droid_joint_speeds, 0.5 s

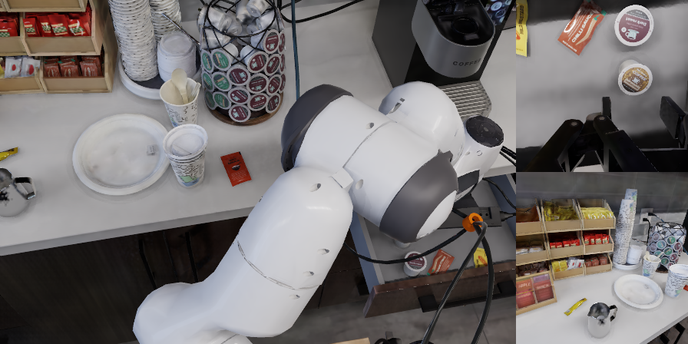R joints -54 37 0 -114 12 153 -60, 361 -486 -20, 8 3 -100, 8 100 3, 51. Camera -212 -27 1107, 55 -8 -83, -14 -99 0

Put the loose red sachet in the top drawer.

[0.04, -0.27, 0.15, -0.38, 0.08, 0.16, -0.01, 0.21]
